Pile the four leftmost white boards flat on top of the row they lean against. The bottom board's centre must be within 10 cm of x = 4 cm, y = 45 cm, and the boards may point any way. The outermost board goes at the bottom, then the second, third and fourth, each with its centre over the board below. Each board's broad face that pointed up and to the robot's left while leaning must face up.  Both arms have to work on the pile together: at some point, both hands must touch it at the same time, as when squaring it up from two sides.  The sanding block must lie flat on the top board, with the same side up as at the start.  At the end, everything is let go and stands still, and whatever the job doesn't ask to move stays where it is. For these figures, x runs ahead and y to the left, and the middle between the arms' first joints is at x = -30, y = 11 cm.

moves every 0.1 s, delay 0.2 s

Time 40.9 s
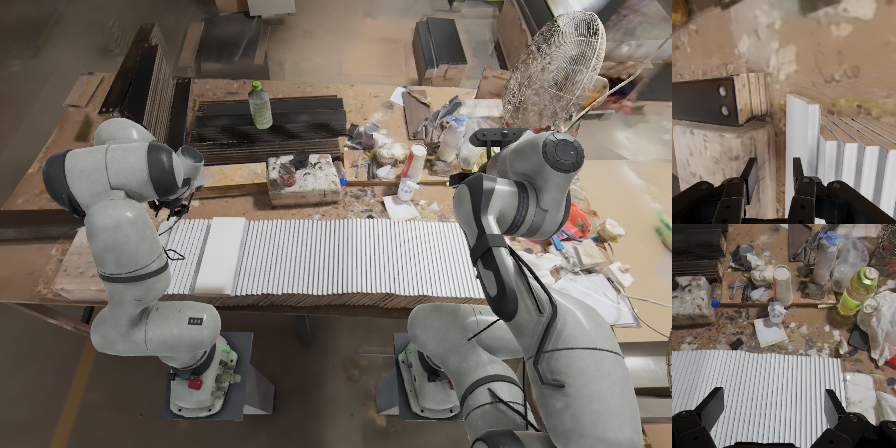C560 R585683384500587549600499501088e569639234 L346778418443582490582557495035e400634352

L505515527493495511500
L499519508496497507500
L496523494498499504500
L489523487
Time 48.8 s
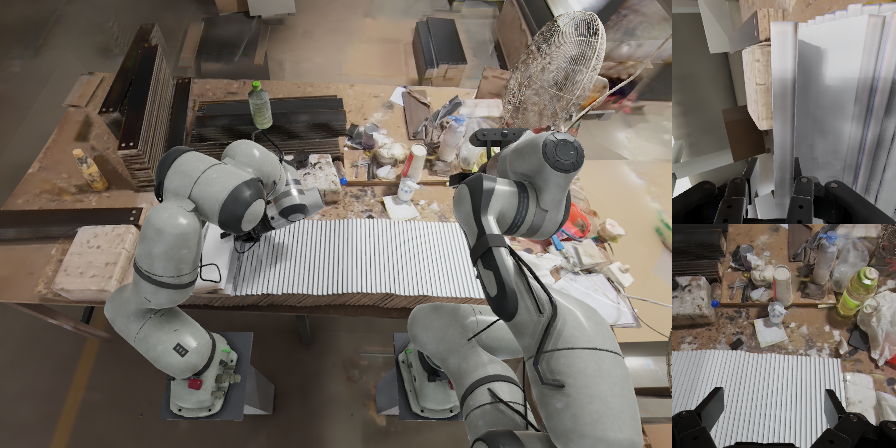C560 R585683384500587549600499501088e569639234 L408766389410538478540591493037e439639348

L513506499501499494500
L520505500500499493500
L525504499500500492500
L523503500500500492500
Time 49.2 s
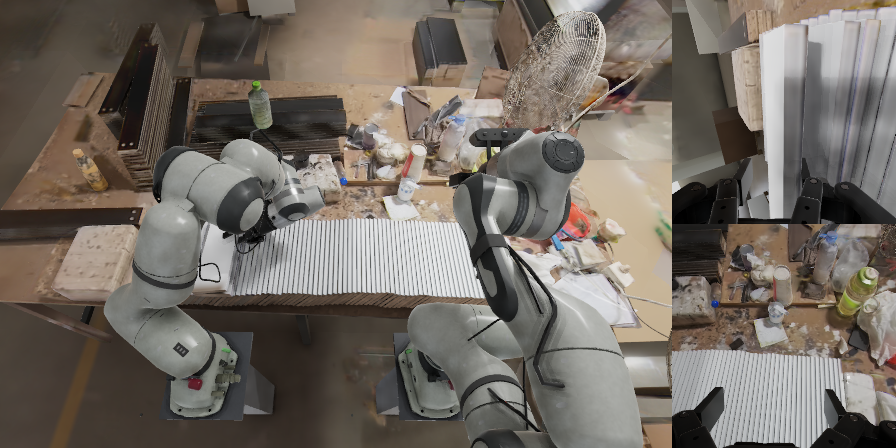C560 R585683384500587549600499501088e569639234 L411768389412543478546589493044e439639347

L518496498501499491500
L514490496501499490500
L506474491500499487500
L501462488500500485500
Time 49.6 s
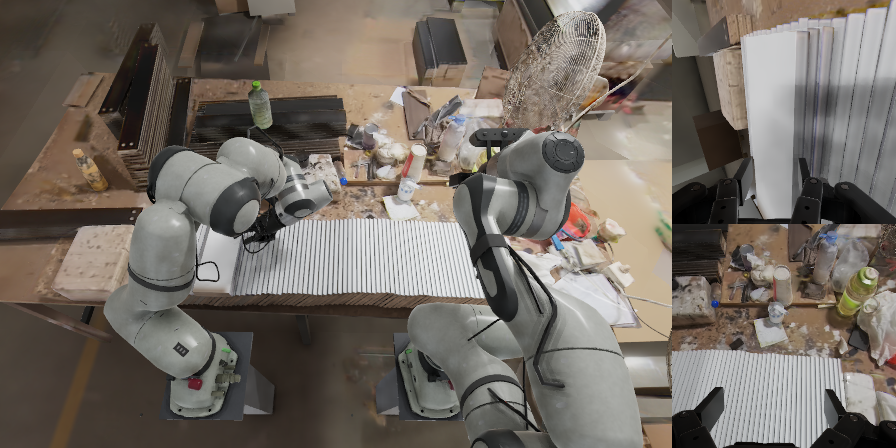C560 R585683384500587549600499501088e569639234 L420767389418553479555583493044e436634343

L490460487501500484460
L484468487502500484460
L467490486503500486460
L456502488504500486468
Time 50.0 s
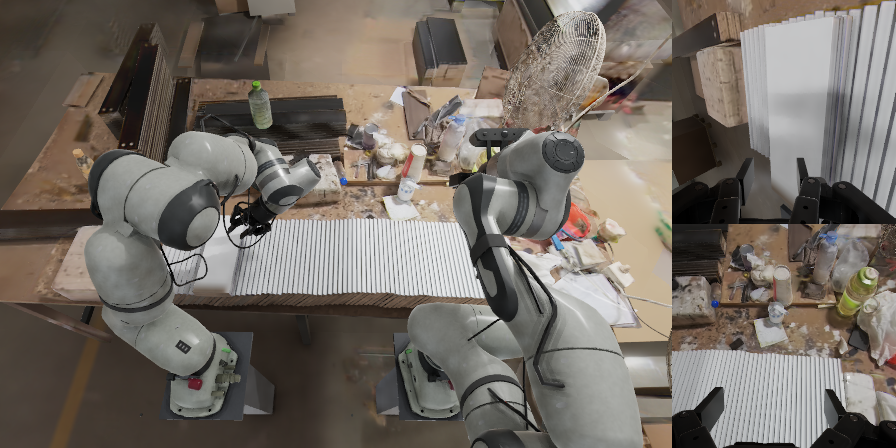C560 R585683384500587549600499501088e569639234 L418750385430568479570571492037e424620328

L444513488505501486477
L441514489505502486487
L440515489505502487500
L442515489506501487500
